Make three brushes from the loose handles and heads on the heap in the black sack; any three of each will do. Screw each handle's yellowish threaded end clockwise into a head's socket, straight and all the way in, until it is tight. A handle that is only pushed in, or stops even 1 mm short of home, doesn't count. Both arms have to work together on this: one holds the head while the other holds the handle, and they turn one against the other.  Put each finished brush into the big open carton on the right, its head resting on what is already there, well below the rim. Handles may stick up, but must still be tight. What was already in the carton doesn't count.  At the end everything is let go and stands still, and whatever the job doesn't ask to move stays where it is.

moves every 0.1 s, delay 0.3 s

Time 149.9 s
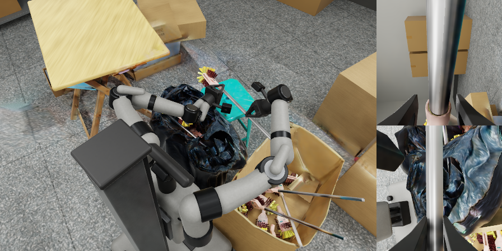C553 R562728436439577515572548550014e563690349 L539725475564508577494600494034e432699433

hold
R514501505503500496490
R529503509506500492490
R539504512508501489490
R526504508505501493490e495495503
R524505498503501495490e497493497
R529502492504500494490
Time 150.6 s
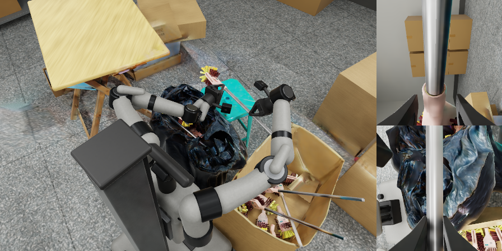C553 R570727438445581520575538554014e563689349 L539725475563508577494600494034e432699433

R538498489506501493490
R530500490504502495490
R526503485503501495490
R526507479503499495490e506496479
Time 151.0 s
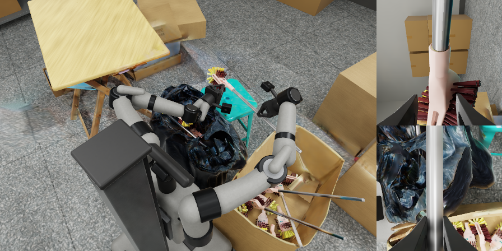C553 R577729437449583523576531556014e563689348 L539725475563508577494600494034e432699433

R531508473503499494490e506495474
R527506480502502496490
R523502480503501496490
R519506477503498496490
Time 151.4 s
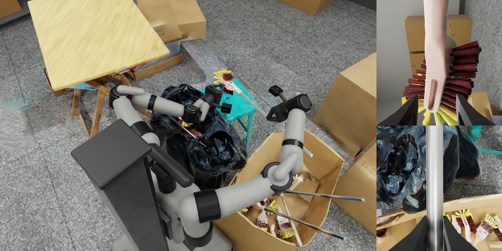C553 R588732430454585525577524559014e566688340 L539725475563508577494600494034e432699433

R523509470504498496490
R523509476502501497490
R522510475501501497490e501498482
R520509475502498496490e500497481
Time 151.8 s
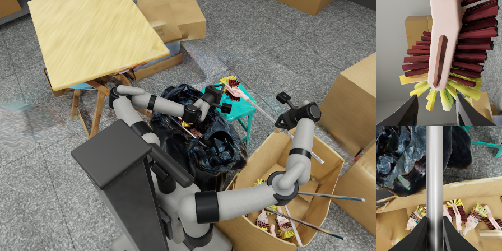C553 R595731422459586529576516562014e567687332 L539725475563508577494600494034e432699433

R525508470504498495490
R523502478503501496490
R519506478502501497490
R518511476502498496490
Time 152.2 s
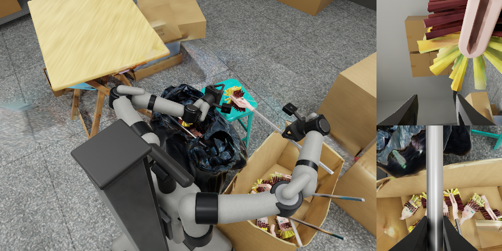C553 R601735414460587529575513565014e569687326 L539725475563508577494600494034e432699433

R525513467503498495490
R522509475502501497490
R520509476501501497490
R519510476502498496490
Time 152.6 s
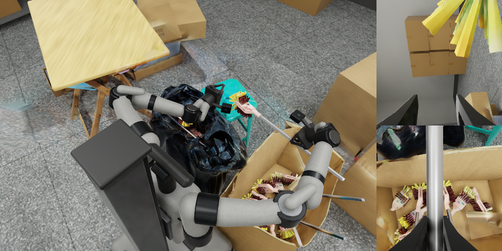C553 R608735406464588532574506567014e569687318 L539725475563508577494600494034e432699433

R525512468503499495490
R521510475501501497490e498500490
R519509476501501497490e498499492
R519507477503498496490
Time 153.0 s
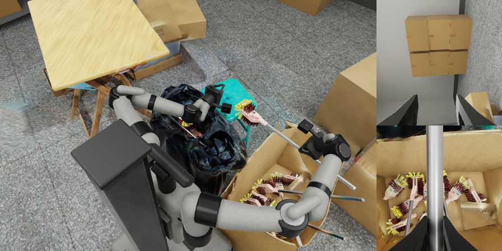C553 R616738395468588534572499570014e569688312 L539725475563508577494600494034e432699433

R523505473505498495490
R521506476502501497490
R521510474501502497490
R521508475503499496490
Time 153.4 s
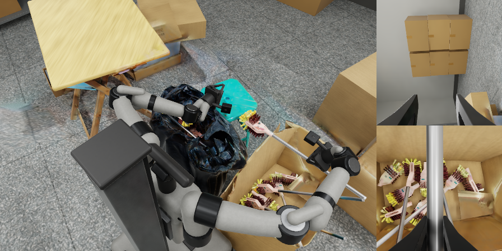C553 R622741387470588536569494572014e569689308 L539725475563508577494600494034e432699433

R525508470504498495490
R521508474501501497490
R518509475501501497490
R519509474503498496490
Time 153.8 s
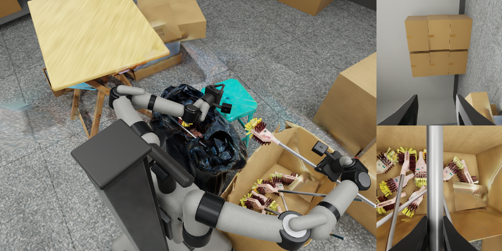C553 R630743377474589538567488574014e570691305 L539725475563508577494600494034e432699433

R523511468503498495490
R519511472
R515513476501500497490
R517515477504497495490
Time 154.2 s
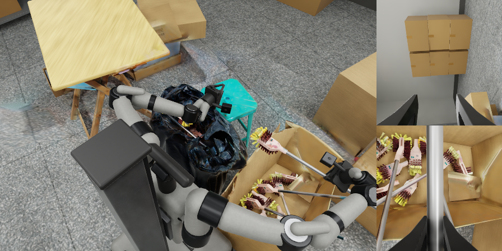C553 R636745370477588541564482575014e571694304 L539725475563508577494600494034e432699433

R522519471504497495490e508515507
R516518477e506510507
R510522485498500495490
R509526492497497491490
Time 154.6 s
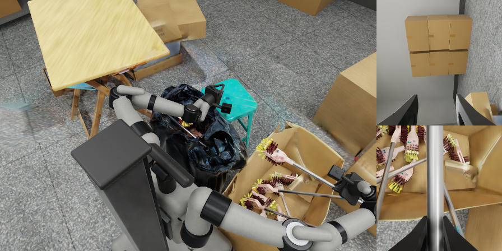C553 R644750358482588544560475576014e573697303 L539725475563508577494600494034e432699433

R511526487496499491490
R506534489493500491490
R503538494491500489490
R500531498492500491490
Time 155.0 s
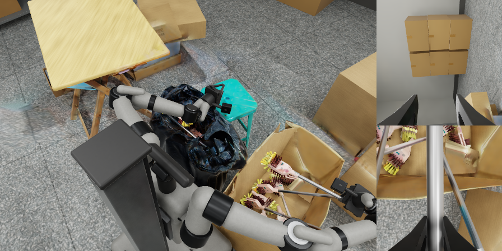C553 R648758353490591540557472577014e574700304 L539725475563508577494600494034e432699433

R501523502494501490490
R500526502493502489490
R496532504492500489490
R495534506492500489490
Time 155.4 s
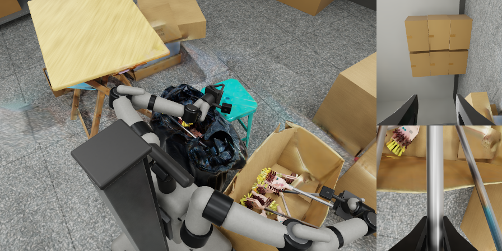C553 R648773352501596530553474581014e573700303 L539725475563508577494600494034e432699433

R497532507492500488490
R496532509493500489490
R492528513496499494490
R489523514
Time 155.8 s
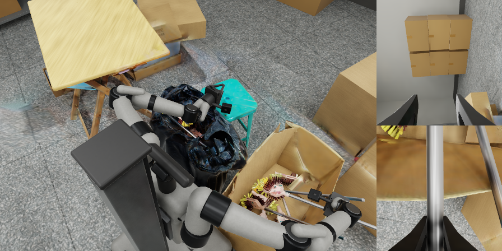C553 R647785353514597518551477583014e572699302 L539725475563508577494600494034e432699433

R490521510
R491520508
R491519505
R494511503
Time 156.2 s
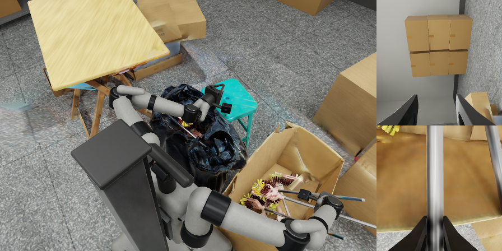C553 R644794357521597514549477584014e572701304 L539725475563508577494600494034e432699433

R496509503
R497509503
R495511503
R495510502
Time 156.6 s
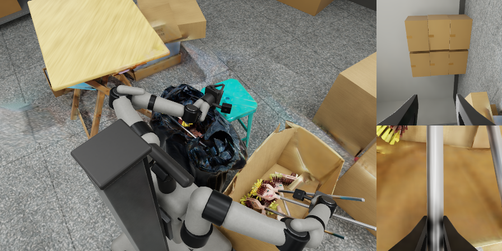C553 R642799359521597514549478584014e573703305 L539725475563508577494600494034e432699433

R496509502
R497508502
R496508502
R496509502
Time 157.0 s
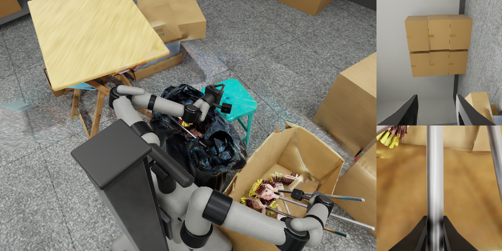C553 R640801360521597514549477584014e573704306 L539725475563508577494600494034e432699433

R497507500
R498505499
R499504499
R500503499
